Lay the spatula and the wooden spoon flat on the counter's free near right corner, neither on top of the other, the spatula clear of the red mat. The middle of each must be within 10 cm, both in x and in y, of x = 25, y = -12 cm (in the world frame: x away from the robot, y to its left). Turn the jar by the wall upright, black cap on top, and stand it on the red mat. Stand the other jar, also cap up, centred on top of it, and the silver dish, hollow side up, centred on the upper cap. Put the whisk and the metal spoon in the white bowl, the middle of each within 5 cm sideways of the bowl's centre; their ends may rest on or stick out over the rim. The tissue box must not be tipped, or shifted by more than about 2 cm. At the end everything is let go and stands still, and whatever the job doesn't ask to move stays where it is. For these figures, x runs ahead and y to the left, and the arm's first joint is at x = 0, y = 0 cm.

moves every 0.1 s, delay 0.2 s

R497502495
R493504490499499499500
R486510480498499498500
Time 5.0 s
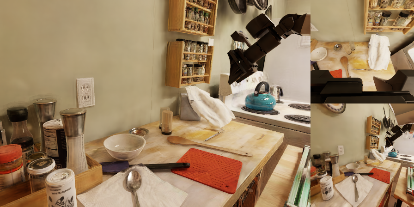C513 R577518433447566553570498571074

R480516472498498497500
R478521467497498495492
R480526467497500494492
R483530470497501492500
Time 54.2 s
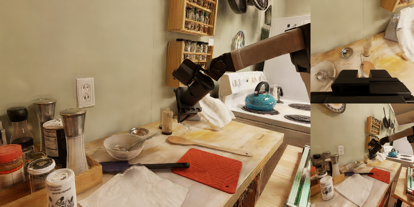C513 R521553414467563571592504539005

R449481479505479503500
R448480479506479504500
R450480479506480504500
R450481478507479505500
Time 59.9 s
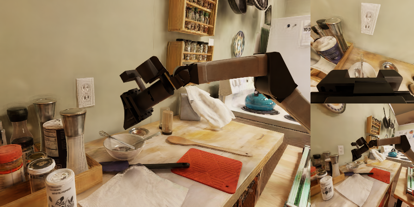C513 R476553395426556538543495590029

R541516476495484482500
R543511475494483482500
R537501478495485487500
R536493477494485489504
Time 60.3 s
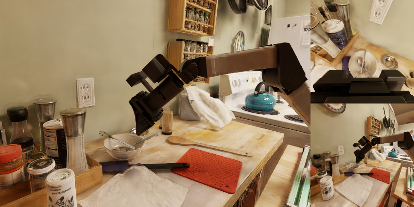C513 R489556388433570525527491596035

R535492476494485490500
R536494477494485489500
R528496482495488491500
R526498484495490492500
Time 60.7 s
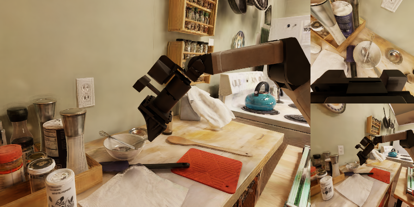C513 R498558383440578515514492599038

R525498485494491493500
R525497485494491493500
R523493486495492494500
R519491487495493496500
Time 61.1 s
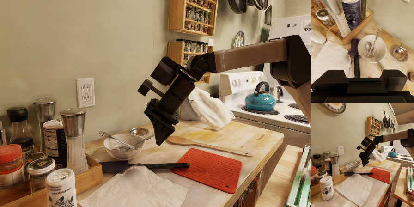C513 R504559380445583508506494600038

R518491488495494496500
R518492488495494496500
R518493489496494496500
R517493489496494497500
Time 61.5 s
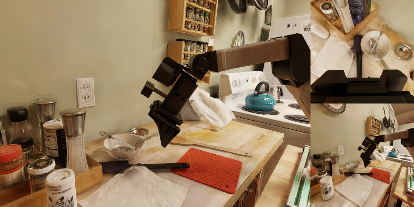C513 R507560378448586504501496600038

R515492491496495498500
R512491492496496499500
R509490494497497500500
R509490494497498500500
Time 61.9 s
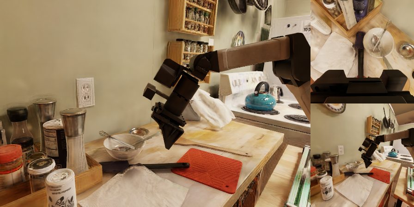C513 R509560377451587501498497600038

R509490495497498500500
R507490495497498500500
R503493497
R502499498
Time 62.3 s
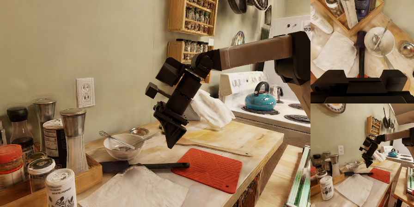C513 R511559376451587499496499600038

R501503500
R500503501
R500502501
R499502501
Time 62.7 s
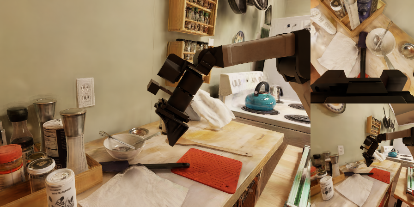C513 R512557375451587497495501600038

R499502502
R499502501
R499502501
R499502501
R499502501
R494507501
R490512501501501500500
R480523500501502500500
R472533500501503500500
R472532500501503500500
R475532500501503501500
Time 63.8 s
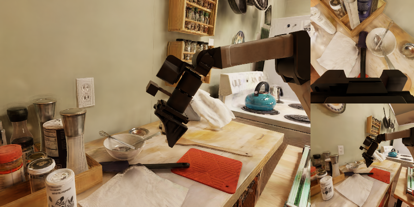C513 R510559375452588497495501600038

R476525499501503503500
R474520499501503505500
R474518499500503506500
R477517499500503505500
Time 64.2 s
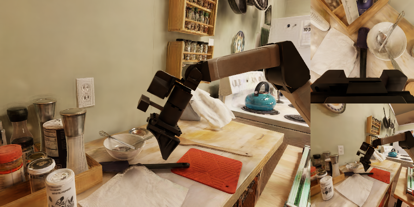C513 R507569375455589497495501600038

R480516499501503505500
R482515499501503504500
R483515500501503504500
R484516499501503504500
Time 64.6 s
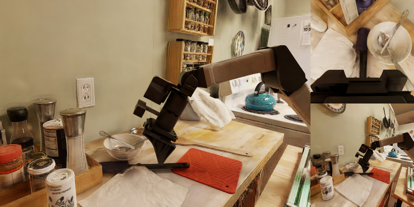C513 R504572375454589497496501600038

R484517499501503503500
R485517499501503503500
R487516499501503503500
R488512499501503503500
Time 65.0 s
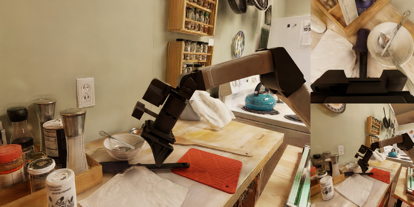C513 R503574375453588497496502600038

R488509499501502503500
R490509499501502502500
R490509499501502502500
R490509499501502502500
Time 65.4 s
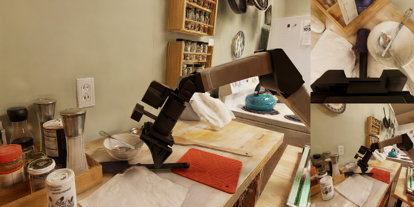C513 R502575375453588497496502600038

R491508500501502502500
R493504501501502502500
R494499501
R496496501
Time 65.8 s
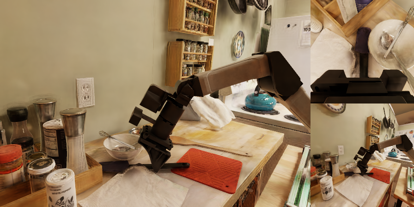C513 R501579374453588498497501600038

R497497501
hold
hold
hold
